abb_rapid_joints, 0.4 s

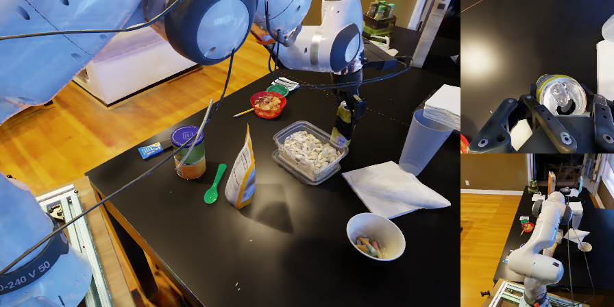R joints -2 58 12 -71 -27 143 -141, 817 65 110, 29 -9 -95, -29 -96 1, 63. Camera 149 -391 623, 38 64 -67, 85 -52 -1
MoveAbsJ [-2.5,58.3,11.8,-70.6,-26.9,142.7,-141.1], vmax, fine, tool0;
g_MoveTo 63.3;

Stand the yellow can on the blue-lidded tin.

MoveAbsJ [-2.4,58.3,11.8,-70.6,-26.9,142.7,-140.8], vmax, fine, tool0;
g_MoveTo 57.3;
